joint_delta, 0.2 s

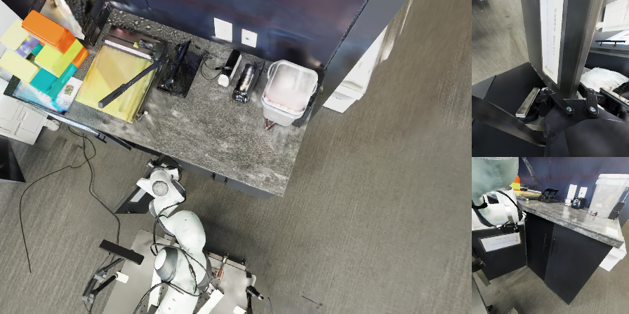R joints -6 84 37 -78 -76 167 84, 638 393 184, 28 39 -88, 21 87 45, 65. Camera 574 -81 1833, 16 7 -98, 40 -92 0

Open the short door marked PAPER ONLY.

R493507507500511496474499
